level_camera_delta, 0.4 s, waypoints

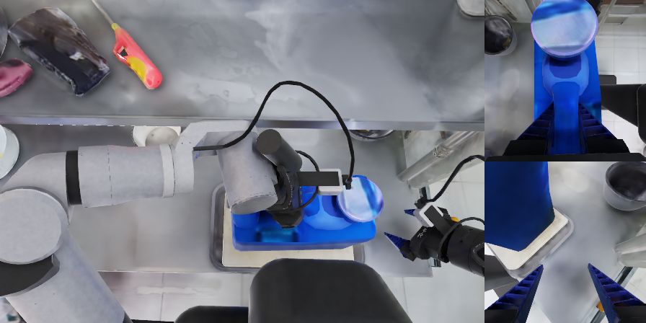R 392 845 155, -45 76 47, 72 0 69, 82. L 121 692 166, 47 88 1, 2 0 -100, 36. Camera 957, 0 94 35, 100 0 0

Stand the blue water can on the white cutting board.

R500500500500500500499 L487510497500500501464
